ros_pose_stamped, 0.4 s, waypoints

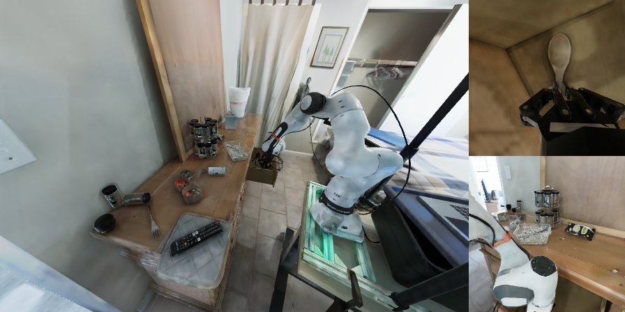R 427 -383 60, 1 10 -99, 99 -11 0, 16. Camera 234 598 801, 38 -75 -54, -88 -47 4
pose: {position: {x: 0.4272, y: -0.3828, z: 0.0595}, orientation: {x: -0.744, y: -0.666, z: -0.040, w: 0.035}}
gripper: {position: 0.0158}

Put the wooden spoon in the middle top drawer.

pose: {position: {x: 0.4255, y: -0.3827, z: 0.0607}, orientation: {x: -0.744, y: -0.666, z: -0.041, w: 0.035}}
gripper: {position: 0.0354}
